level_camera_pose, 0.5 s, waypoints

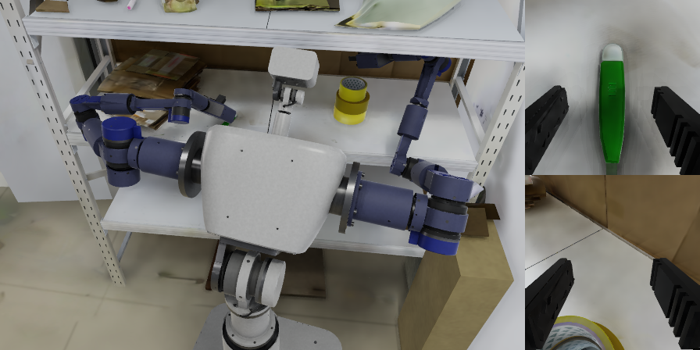R 328 766 1416, -59 42 69, 76 1 65, 43. L -134 937 1305, 37 71 60, 85 0 -52, 47. Base. Camera 981, 0 69 73, 100 0 0
R582692604441542569576501565043 L466734576537571560585500448047 B500500500

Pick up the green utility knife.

R582692604441542569576501565044 L466740576537571560585500448040
